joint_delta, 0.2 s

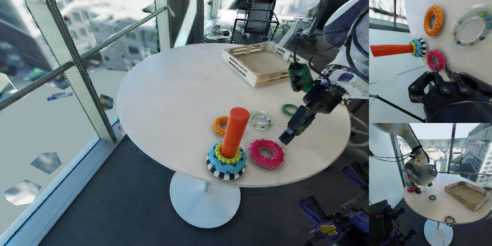R joints 6 17 -10 -137 63 121 121, 435 123 43, -8 73 -68, 6 -68 -73, 31. Camera 291 530 438, 61 -34 -71, -49 -87 0

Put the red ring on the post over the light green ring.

R508519509506524524491501
